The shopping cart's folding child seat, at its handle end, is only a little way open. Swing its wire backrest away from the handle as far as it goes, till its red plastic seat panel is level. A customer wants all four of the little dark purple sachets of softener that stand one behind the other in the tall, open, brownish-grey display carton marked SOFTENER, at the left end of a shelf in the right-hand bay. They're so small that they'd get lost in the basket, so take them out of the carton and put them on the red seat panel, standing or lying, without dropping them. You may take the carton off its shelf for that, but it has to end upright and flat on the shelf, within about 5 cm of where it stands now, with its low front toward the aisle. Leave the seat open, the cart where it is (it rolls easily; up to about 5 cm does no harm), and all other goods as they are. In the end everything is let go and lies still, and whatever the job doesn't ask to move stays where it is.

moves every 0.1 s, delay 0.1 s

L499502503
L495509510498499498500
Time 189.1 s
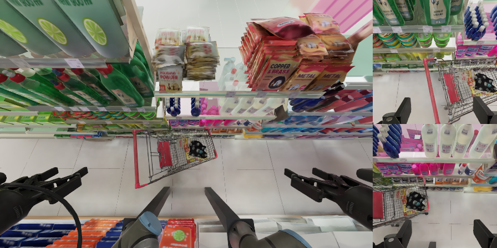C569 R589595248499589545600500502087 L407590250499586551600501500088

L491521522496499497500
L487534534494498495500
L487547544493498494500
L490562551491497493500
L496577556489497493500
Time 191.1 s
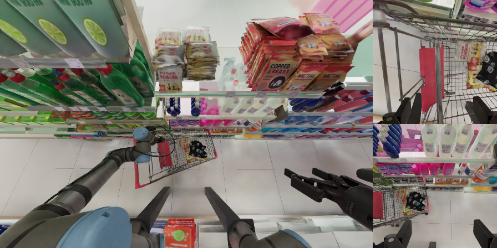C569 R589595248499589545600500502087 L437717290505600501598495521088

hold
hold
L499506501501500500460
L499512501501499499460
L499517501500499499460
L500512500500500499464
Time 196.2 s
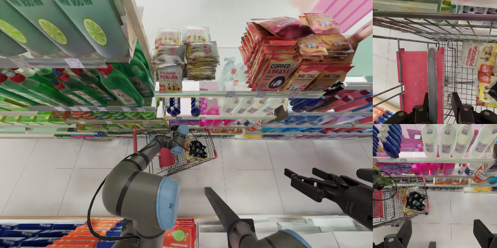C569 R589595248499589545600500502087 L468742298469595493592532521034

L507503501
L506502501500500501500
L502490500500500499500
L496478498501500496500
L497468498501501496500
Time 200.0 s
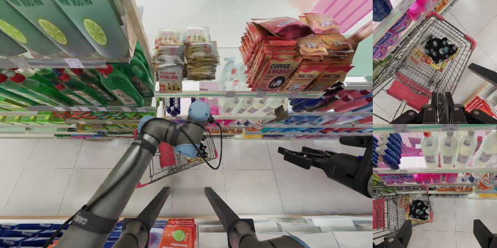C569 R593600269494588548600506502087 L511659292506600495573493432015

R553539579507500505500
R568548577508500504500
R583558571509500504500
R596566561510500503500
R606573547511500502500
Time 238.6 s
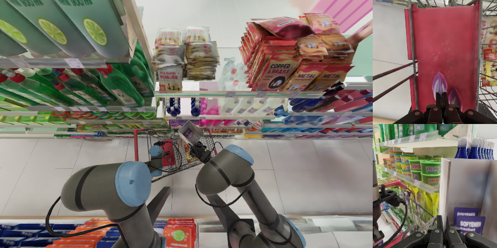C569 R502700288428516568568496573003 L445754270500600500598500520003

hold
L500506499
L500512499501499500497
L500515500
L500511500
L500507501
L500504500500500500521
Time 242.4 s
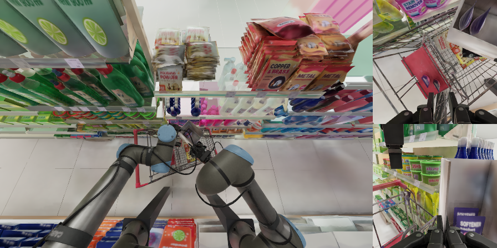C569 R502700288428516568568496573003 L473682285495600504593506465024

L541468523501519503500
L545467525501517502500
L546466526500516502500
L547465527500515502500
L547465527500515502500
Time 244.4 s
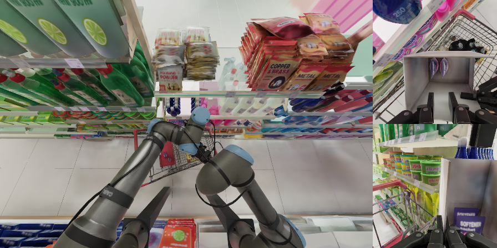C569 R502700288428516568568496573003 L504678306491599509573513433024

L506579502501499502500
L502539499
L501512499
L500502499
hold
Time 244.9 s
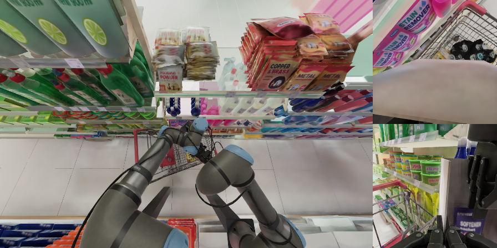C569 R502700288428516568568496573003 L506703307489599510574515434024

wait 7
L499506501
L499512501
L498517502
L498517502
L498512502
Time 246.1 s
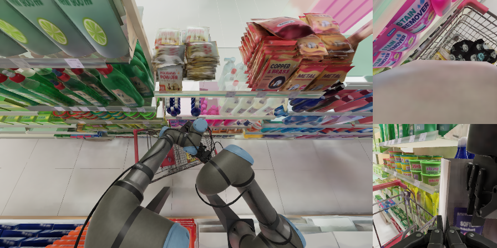C569 R502700288428516568568496573003 L506707308489599510574515434024

L499508501
L499505501
L499503500499500500476
L499501500499500500476
L499500500499500500478
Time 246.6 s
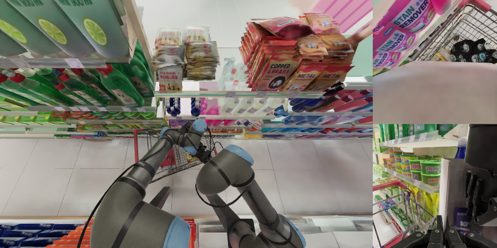C569 R502700288428516568568496573003 L505711308489599510573514434016

L500499501500500500492
L500499501500500500495
L500499501500500500495
L500499501500500500495
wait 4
L500489500
L501477499
L502455499
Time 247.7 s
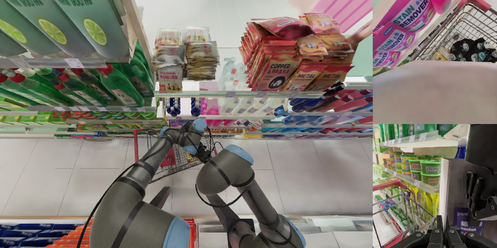C569 R502700288428516568568496573003 L505709308489599509573514434005

L503442499
L502434498
L502434497
L498435494501492500495
L495435491501485499495
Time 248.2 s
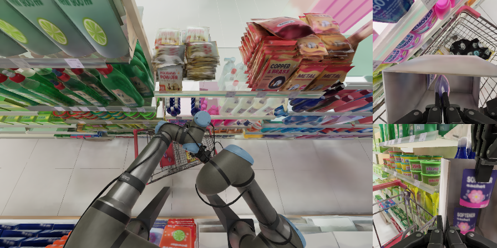C569 R502700288428516568568496573003 L506684307489599509574514434005

L489438485500479499495
L485440481500479499495
L477450472500479499495
L470457465500479499495
L465464459500479499495
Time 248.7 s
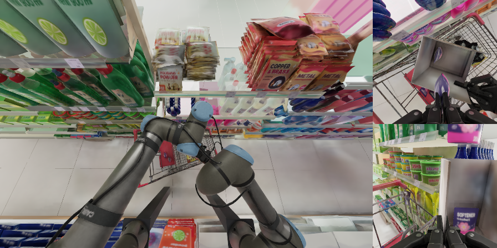C569 R502700288428516568568496573003 L499658298488599505590513459005

L464464458500479499495
L464466458500479499495
L464465458500479499495
L465466458500479499495
L465465458500479499495
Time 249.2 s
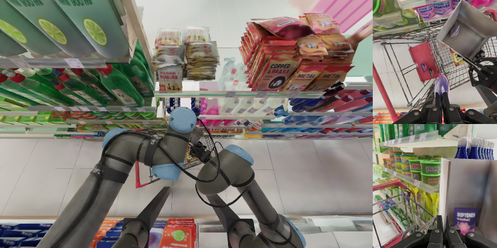C569 R502700288428516568568496573003 L483642280488599501599512491005

L478478473500486500495
L490490488500494500495
hold
hold
hold
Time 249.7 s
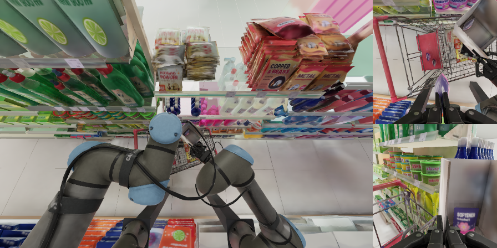C569 R502700288428516568568496573003 L476635271489599499599511506005

hold
L500504503
L499516511
L496535522500499500495
L492555531500498500495
L489572537500497500495
L485587539499497500495
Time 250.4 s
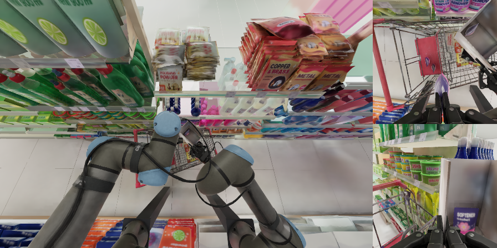C569 R502700288428516568568496573003 L474649279489599500599511508005

L481599537499497500495
L477608532499497500495
L474614524500497500495
L471616514500496500495
L470613503500496500495
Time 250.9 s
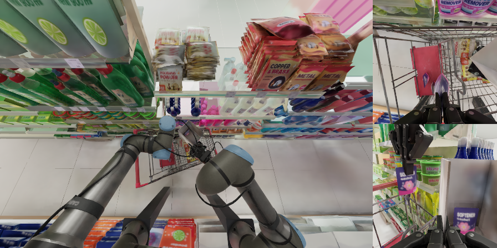C569 R502700288428516568568496573003 L465694294489599499599511512005

L470607494499496500495
L472599486499497500495
L474589481499497500495
L478575478
L482560478500498500495
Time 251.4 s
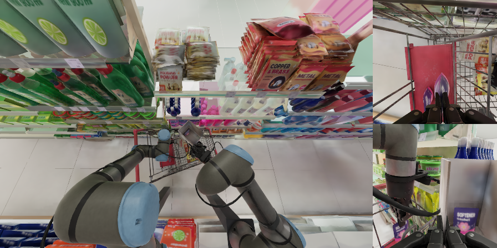C569 R502700288428516568568496573003 L452739290489599498598511518005

L487544481
L491527487
L496512494
L498504498
hold
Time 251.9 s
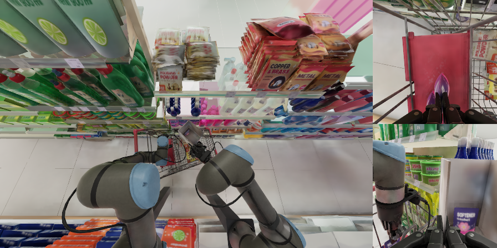C569 R502700288428516568568496573003 L448754284489599498598511519005

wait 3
L500506500500499499496
L500512500
L501515500
L501512500
L501508500
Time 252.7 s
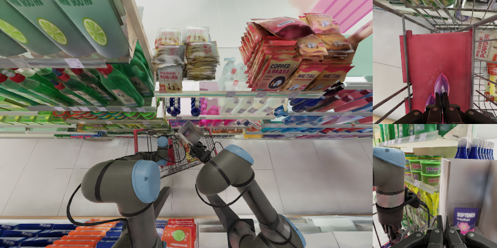C569 R502700288428516568568496573003 L447758284490600498597510520005

L500504500500500500520
L500501500500500500520
L500500500500500500520
L501500500500500500508
hold
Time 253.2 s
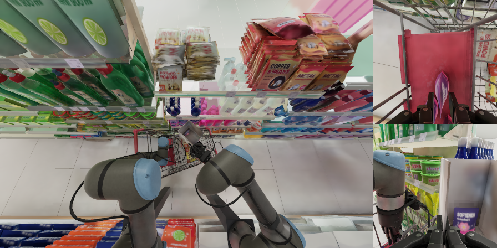C569 R502700288428516568568496573003 L447759284490600498597510520025

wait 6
L500488500
L500477500
L500455500
L500444500
L500434501
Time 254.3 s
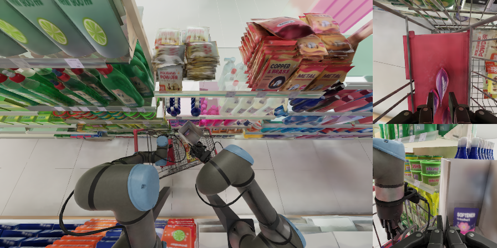C569 R502700288428516568568496573003 L448750284490599498597510520025

L500435501
L500435501
L501435500
L503436501
L506436502
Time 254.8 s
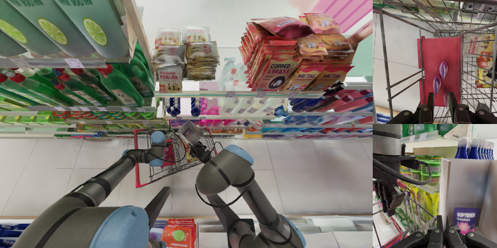C569 R502700288428516568568496573003 L448721284490599498597510520025

L512444505500506500500
L518452507500512500500
L524462509500519500500
L526465510501521500500
L529468511501522500500
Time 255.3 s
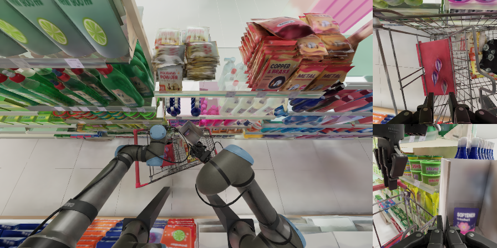C569 R502700288428516568568496573003 L455699286490599499599510505025

L531469511501522500500
L532470511500521500500
L532469511500522500500
L531469511500521500505
L532470511501522500505
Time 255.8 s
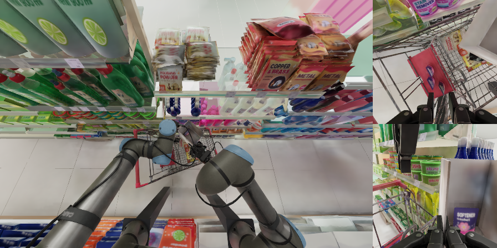C569 R502700288428516568568496573003 L469685291490600502595510471025

L536469512501520500505
L540467513501519500500
L546464516500517500500
L548466516500516501500
L551466517500515500500
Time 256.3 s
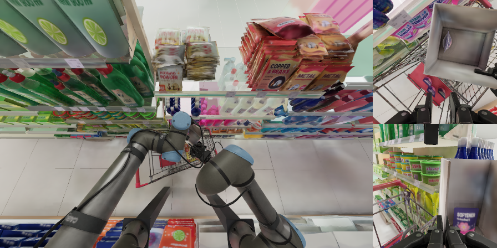C569 R502700288428516568568496573003 L487671297492599506582510444030

L550466516500514500500
L532478511500509500500
L514491505500504500500
hold
hold
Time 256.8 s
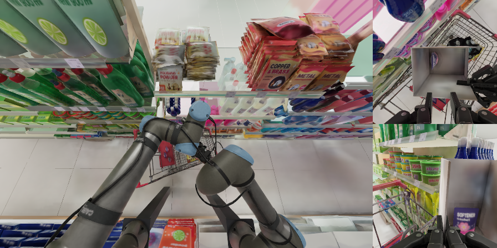C569 R502700288428516568568496573003 L502660302492599507573511433030

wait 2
L500507502501500501500
L501524509503500504500
L502547516506501508500
L502567520509501511500
L502577519511501512500
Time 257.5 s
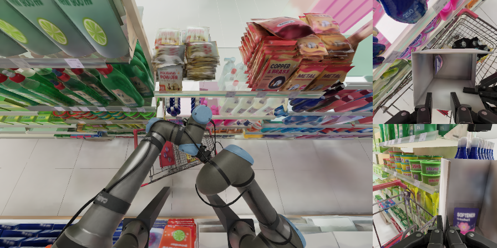C569 R502700288428516568568496573003 L502671306487598512572518433030

L501579515512500512500
L500572510511500511500
L499558504509500509500
L499537501506500506500
L500517499503500503500
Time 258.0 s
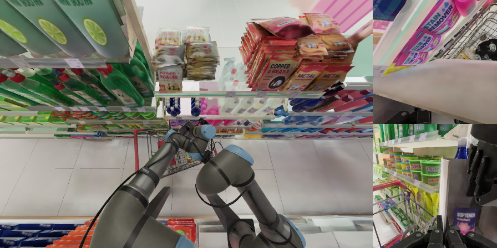C569 R502700288428516568568496573003 L502701311471591528567540438030

L500504500
hold
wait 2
L498506501
L497512503
L495516505
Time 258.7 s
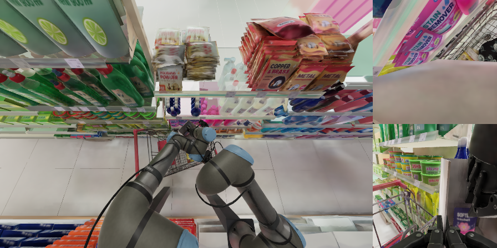C569 R502700288428516568568496573003 L501705311469590530566543438030

L495516505
L496510504
L498506502
L499504501
L499503501499499500471
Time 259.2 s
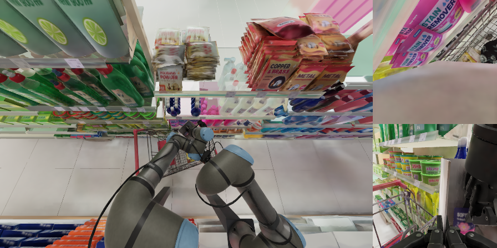C569 R502700288428516568568496573003 L500710313469590530566543438030

L500502500499499500471
L502488499498500498473
L503478497497500496488
L506456494493500493495
L508443493491500491500
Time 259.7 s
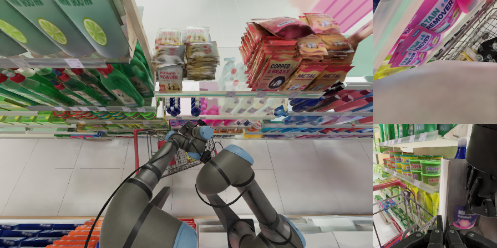C569 R502700288428516568568496573003 L500706312472592526567539437004

L509432492491500489500
L508433492491500489500
L504434488494492492497
L501435486497485495497
L495438480500479498497
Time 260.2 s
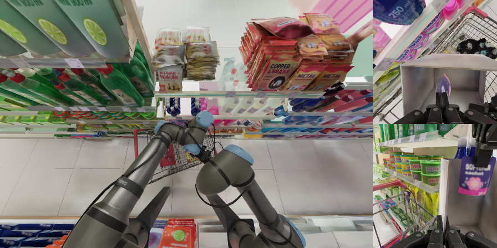C569 R502700288428516568568496573003 L503678308484598513575520437003

L493439477500479498497
L481448469501479499497
L473455464501478498497
L464463459501478499497
L464463458500478498497
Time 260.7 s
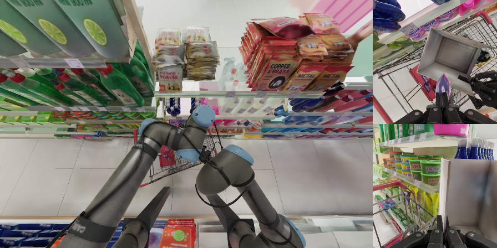C569 R502700288428516568568496573003 L496655295483598508592518465003

L463464458500479499497
L464464458500479499497
L464465458500478499497
L464465458501478499497
L477477473501486499497
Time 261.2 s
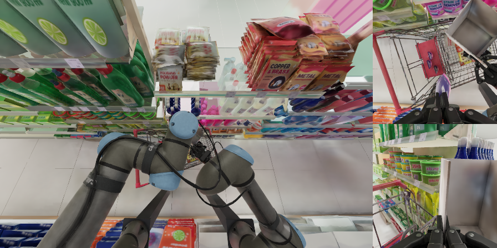C569 R502700288428516568568496573003 L480639276483599502599517498003

L490489488501494500497
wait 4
L500505504
L497519515
L493541530499499499497
L487564543499498499497
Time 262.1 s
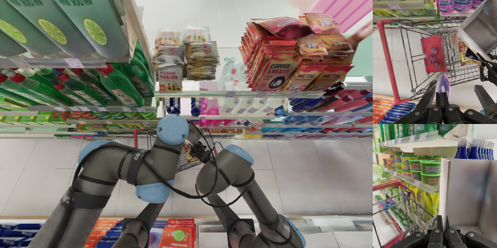C569 R502700288428516568568496573003 L475639274483599501598516507003

L481584550499497499497
L474601552500496499497
L467615549499496498497
L462624541499496498497
L458628530499496498497
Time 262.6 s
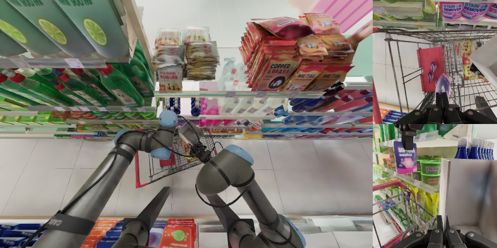C569 R502700288428516568568496573003 L464680296486599499598514511003

L456627517500496499497
L456621505500496499497
L459611494500496499497
L464597486499497499497
L471579483499497499497
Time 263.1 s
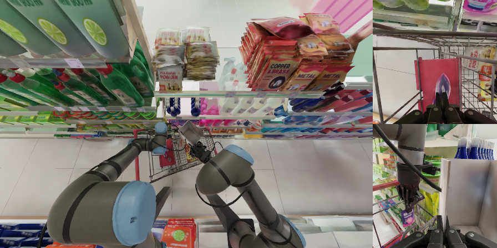C569 R502700288428516568568496573003 L446734301488599498598513517003

L478559484
L487536489
L494516494
L498504498
hold
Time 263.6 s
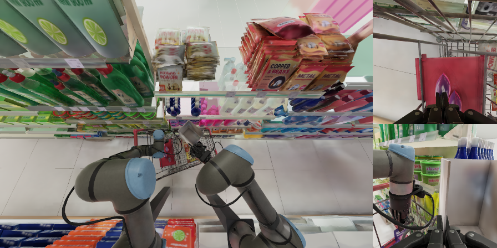C569 R502700288428516568568496573003 L438754295488599497597512519003

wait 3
L500506501501499499497
L500512501
L500515500
L500511500
L500507501
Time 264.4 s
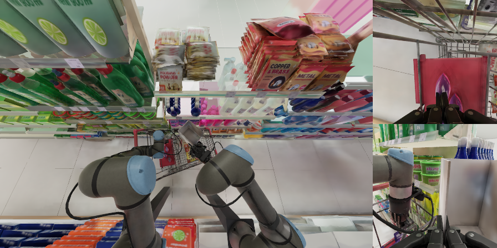C569 R502700288428516568568496573003 L438758295489599498597511520003

L500504501500500500521
L500502501500500500521
L500500500500500500521
L500500501500500500508
hold
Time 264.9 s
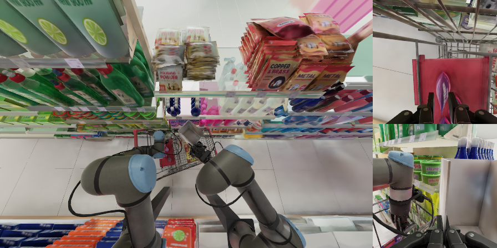C569 R502700288428516568568496573003 L438759295489599498597511520024

hold
hold
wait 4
L500489500
L500478500
L500457500
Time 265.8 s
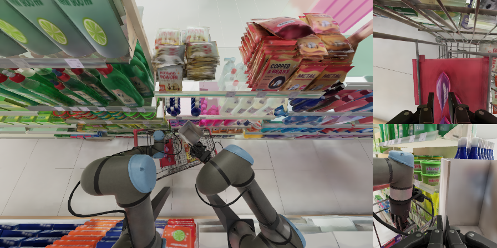C569 R502700288428516568568496573003 L438758295489599498597511520024

L500446501
L500437501
L501438501
L501438501
L501438501
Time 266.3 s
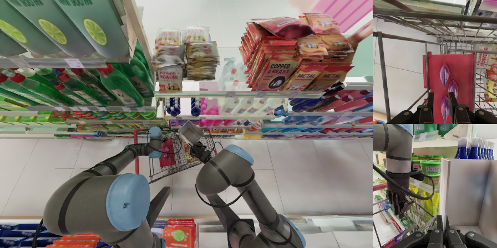C569 R502700288428516568568496573003 L438734295489599498597511520024

L500438500
L500438500
L499439497
L497439495
L494440488
